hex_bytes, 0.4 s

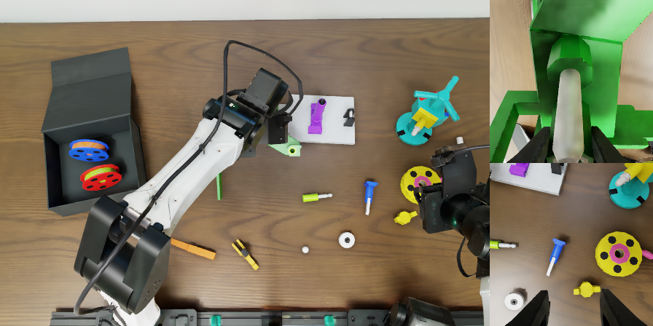R 309 703 192, -11 82 56, 98 0 19, 33. L -39 767 340, -15 90 42, 3 43 -90, 24. Camera 915, -2 94 33, 100 2 0

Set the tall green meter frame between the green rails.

800800800800800800A287D17268359528EB50FFFF
